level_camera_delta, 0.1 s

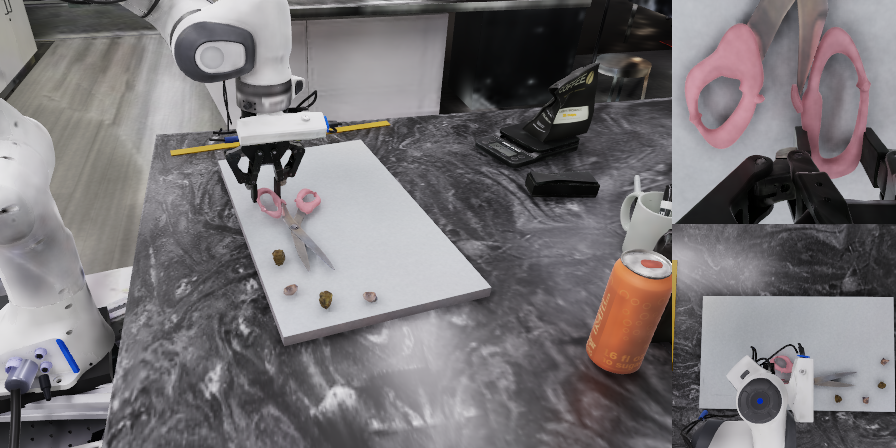R -124 514 874, -6 100 1, -94 -5 -33, 37. Camera 553, 0 55 83, 100 0 0

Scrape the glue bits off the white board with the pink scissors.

R500496498501496495463
